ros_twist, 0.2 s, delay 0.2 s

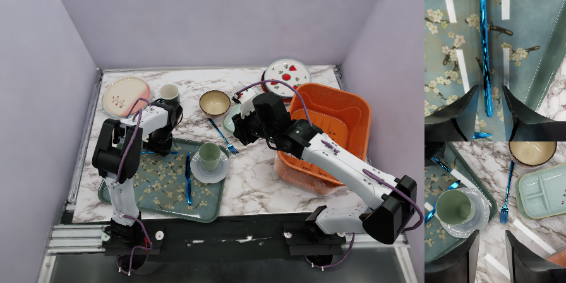R 280 -53 234, 60 54 -59, 67 -75 0, 32. L 322 229 23, 1 40 -92, 100 -2 0, 29. Camera -167 35 948, 49 0 -87, -1 -100 -1

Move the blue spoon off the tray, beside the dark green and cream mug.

right_twist: {linear: {x: 0.000, y: 0.000, z: 0.000}, angular: {x: 0.00, y: 0.00, z: 0.00}}
right_gripper: {position: 0.032}
left_twist: {linear: {x: -0.006, y: 0.000, z: -0.004}, angular: {x: 0.03, y: 0.04, z: 0.05}}
left_gripper: {position: 0.000}
